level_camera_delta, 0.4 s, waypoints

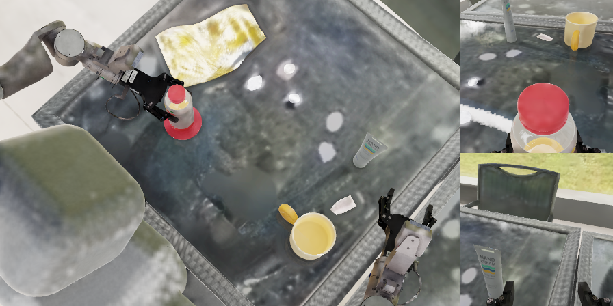R 347 1124 247, 39 29 87, 91 0 -41, 70. L -112 1212 486, 85 36 -39, -42 2 -91, 59. Camera 1322, 0 96 30, 100 0 0

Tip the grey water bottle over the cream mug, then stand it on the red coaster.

L500503500499500500459
